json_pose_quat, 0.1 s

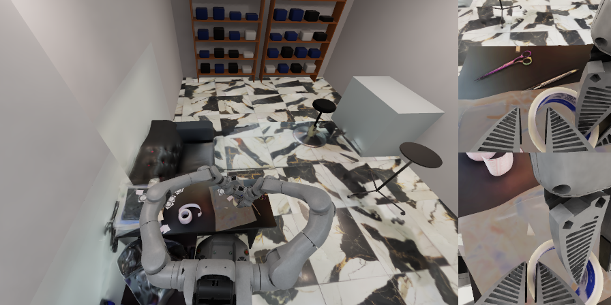R 461 -107 95, 9 36 -93, 97 -26 0, 12. L 539 -120 100, 5 -58 -82, -100 -9 0, 37. Camera -118 -26 1244, 68 -1 -73, 2 -100 3
{"right": {"position": [0.461, -0.107, 0.095], "rotation": [0.118, -0.779, -0.597, -0.151], "gripper": 0.012}, "left": {"position": [0.539, -0.120, 0.100], "rotation": [0.207, 0.702, -0.644, 0.223], "gripper": 0.037}}

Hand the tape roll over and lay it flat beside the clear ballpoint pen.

{"right": {"position": [0.461, -0.108, 0.095], "gripper": 0.000}, "left": {"position": [0.539, -0.117, 0.105], "rotation": [0.206, 0.702, -0.644, 0.223], "gripper": 0.038}}
